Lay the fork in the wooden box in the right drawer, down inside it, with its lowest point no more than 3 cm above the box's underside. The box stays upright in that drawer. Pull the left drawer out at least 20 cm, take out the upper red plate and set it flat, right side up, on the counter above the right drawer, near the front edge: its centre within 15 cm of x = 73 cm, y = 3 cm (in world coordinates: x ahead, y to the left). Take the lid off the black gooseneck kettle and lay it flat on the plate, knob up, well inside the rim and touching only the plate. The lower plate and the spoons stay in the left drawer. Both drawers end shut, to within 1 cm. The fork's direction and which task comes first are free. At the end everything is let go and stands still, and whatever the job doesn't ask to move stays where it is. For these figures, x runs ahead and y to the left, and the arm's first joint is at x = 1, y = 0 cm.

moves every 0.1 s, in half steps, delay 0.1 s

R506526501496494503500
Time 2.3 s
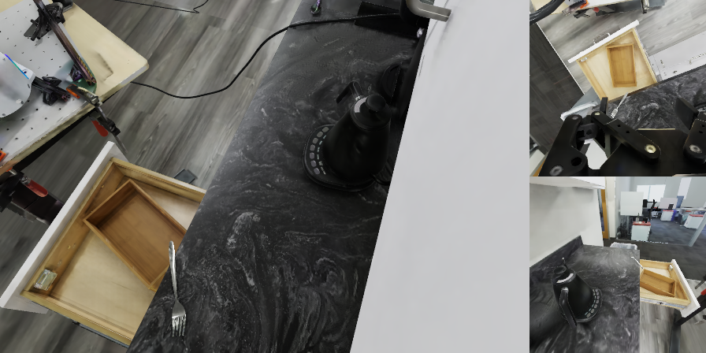C564 R419560356494598480575518564088e315506418

R512550502493490505500
R525598504487480510500
R535634502482472513500
R538662500477464518500
R540674500475460518500
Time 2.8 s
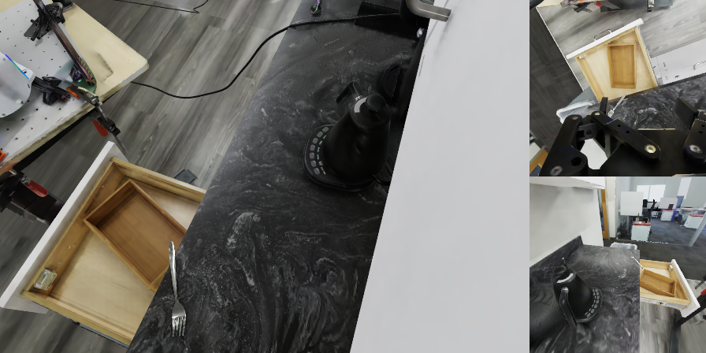C564 R423574358491596475568524569088e317505417

R540678500473460519500
R542678499473460519500
R545678501475462518500
R549678500477462518500
R553680500479462518500
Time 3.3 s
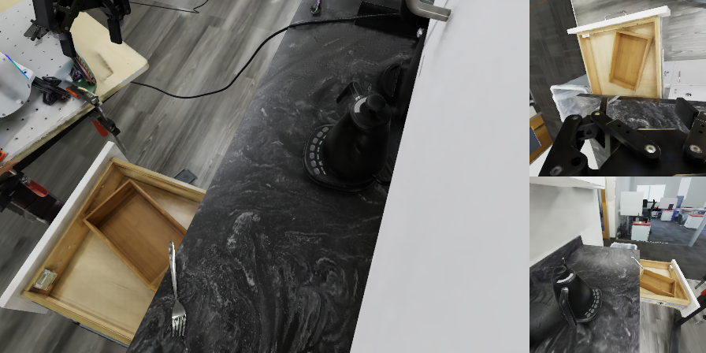C564 R430607359488589456545545577088e331501412

R555684503481464519500
R556682509485466519500
R553638516496476511500
R560636521500480510500
R553594512501488506500
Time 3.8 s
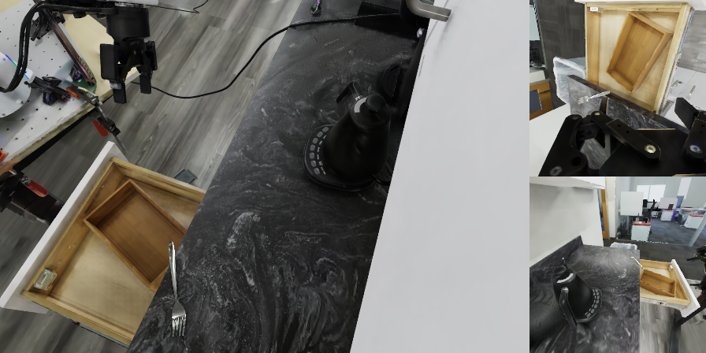C564 R435636359490578439519562576088e360499392

R557614515493482509500
R562640522488476514500
R571662539481470517500
R576680555479466522500
R585674573475464522491
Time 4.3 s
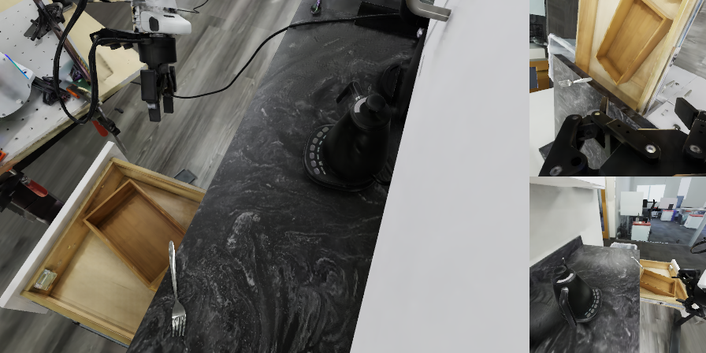C564 R444657363496573432501568573088e386514368

R590662583473462523491
R599640597471460523484
R604620605469460523492
R610600614469458523485
R612588618469460521492
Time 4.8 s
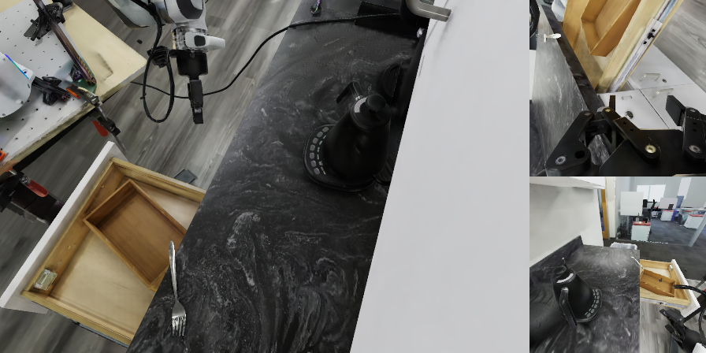C564 R458683381506562422473576559069e413545375

R613582620469460521485
R613580620467460522492
R611580608467460522486
R607582596467462522492
R594578542474472514493
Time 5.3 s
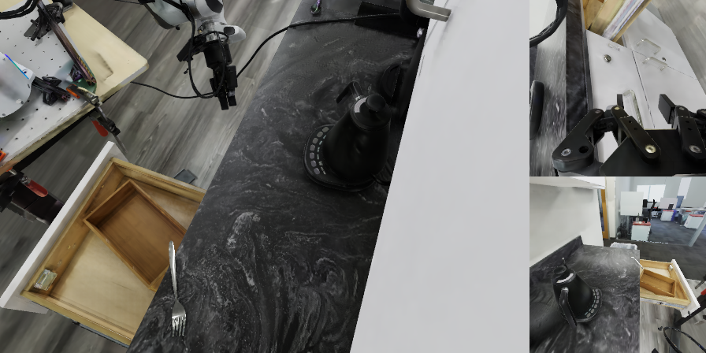C564 R475698405521551416449579535049e420569399

R584574492481484509500
R565558453488494504500
R555544438494498503500
R544534444
R537526455
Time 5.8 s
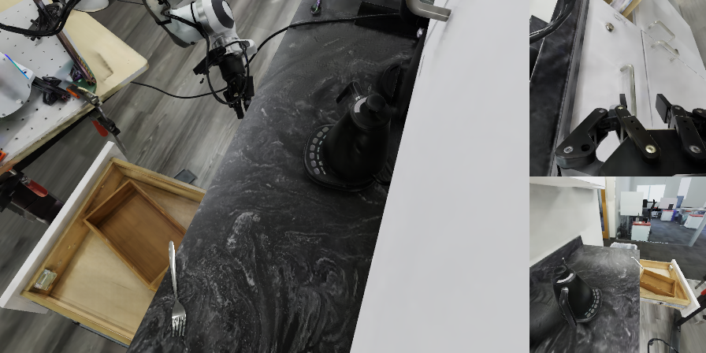C564 R485709404526543414443579522045e419586407

R528518473500496500485
R522512486500496500485
R518508497500496500488
R516504501
R516504501
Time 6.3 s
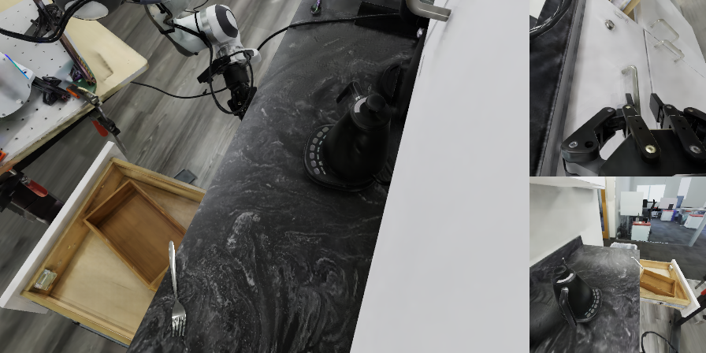C564 R487712399525543413443579523029e419588405

R516502501
R512502502
R508502501
R504502499
hold
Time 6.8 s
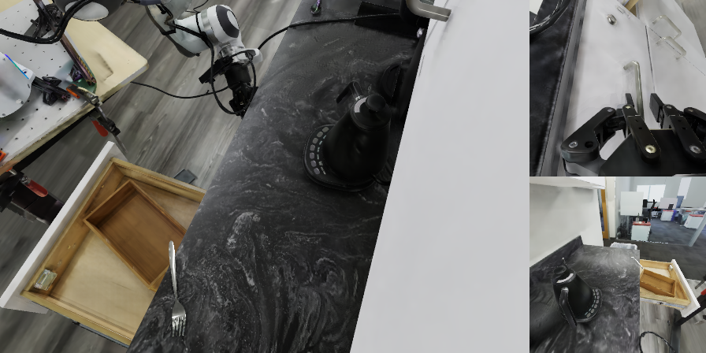C564 R489712400526543414442579522029e419589405

hold
R500498500500498500470
R500498500500500500470
R500498500500500500473
R500498500500500500483e499492508
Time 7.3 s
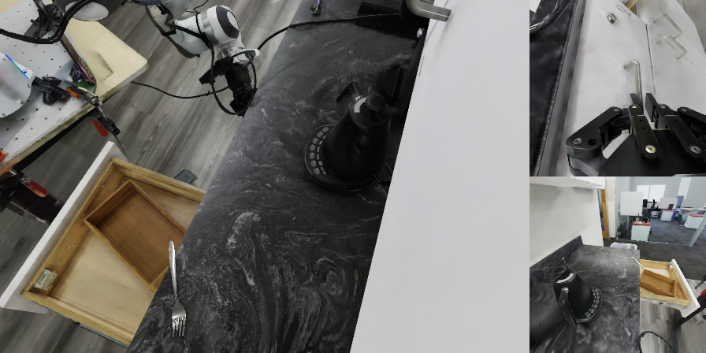C564 R490712399527543414442579522013e419589405

R496500501500500502490e499492508
R496500501502500502490
R483500507502502502490
R471500511
R449500520
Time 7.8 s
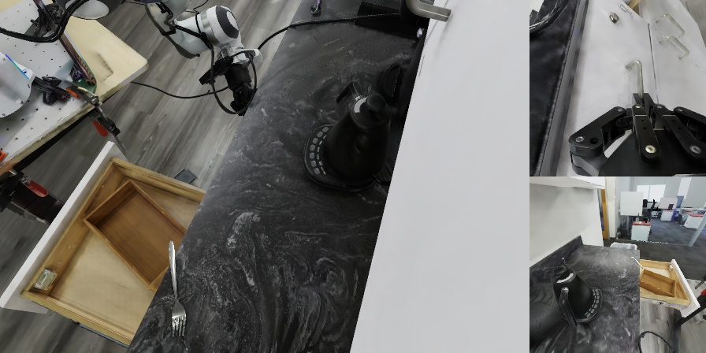C564 R490712399528542414442579520010e418589406

R426500528
R395500539
R370500549
R351500557
R342500560e493452534
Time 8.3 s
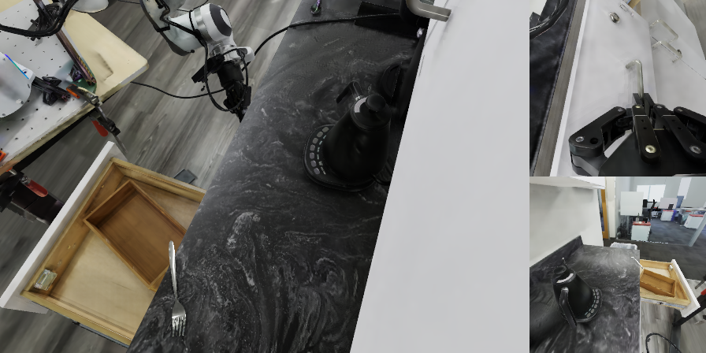C564 R482712402529542414443579520010e418586408

R340500560e493454534
R343500558504504501490
R362500551504502501490
R381500544506502501490
R414500530506502501490
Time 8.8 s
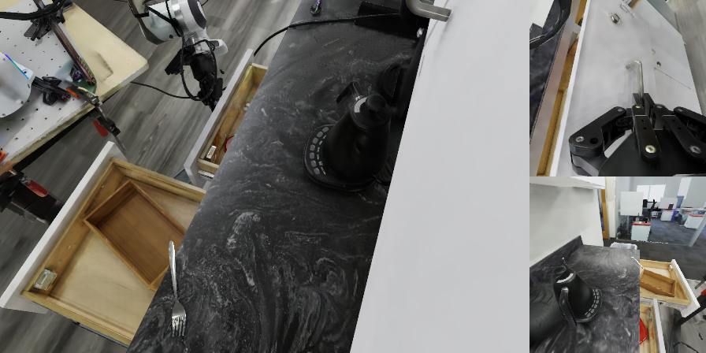C564 R461712410528541413443580519010e417581414

R442500519506504501490
R463500512506504501490
R475500508504504501490
R477500506504504501490
R477500506504504501490
R477500506504504501490
R477500506504504501490
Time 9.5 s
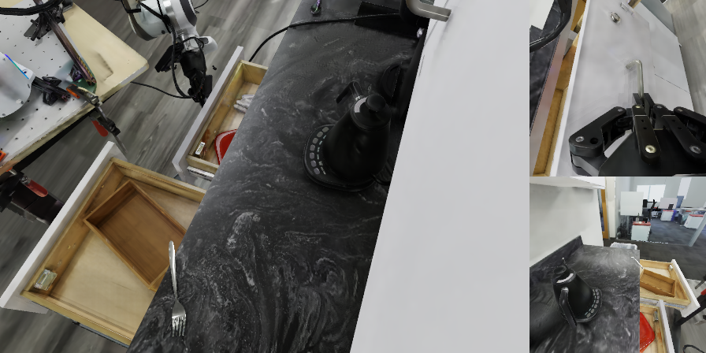C564 R455712413529542414442580519010e417580415

R479500505504504501490
R481500505504504501490
R481500505504504501490
R483500505504504501490
R483500505504504501490
R482498503504504501520
R480498503504504501520
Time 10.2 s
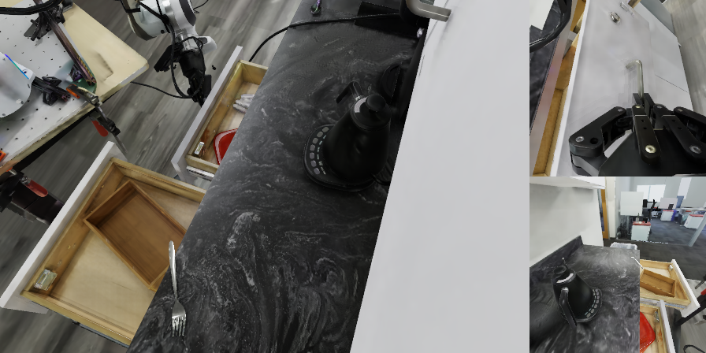C564 R454712413529542414443580519010e417580415

R480498503504504501520
R490494500502504502511
R499478516
R500466538
R500446551500500502500
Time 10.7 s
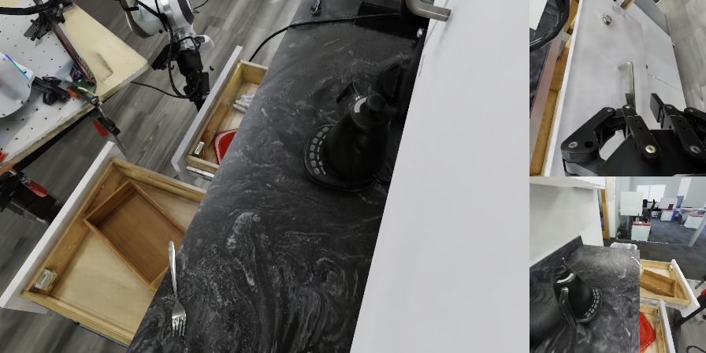C564 R451713415527545415442578523030e417579415

R503432554501496504500
R506414527505486515500
R508402497508478523500
R507394468515474530500
R508390450520472535500
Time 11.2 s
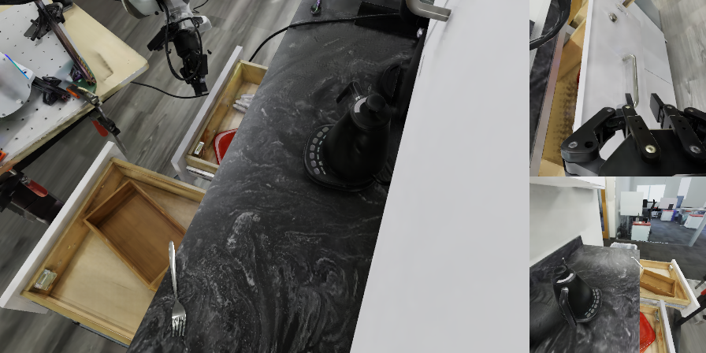C564 R451704425527552419435572525030e416569413

R512394437522468537500
R514398435524466535500
R518410434524462533500
R522422438522460533500
R525438443515456530495e451398421
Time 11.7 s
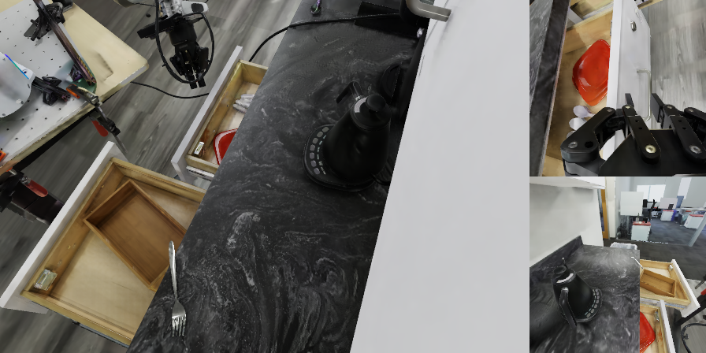C564 R452689417523572434417550526030e415546393

R528450449513452528495e453418437
R531462454510450527492
R533468456508450527500
R539474453508450527492
R545478452508450527500
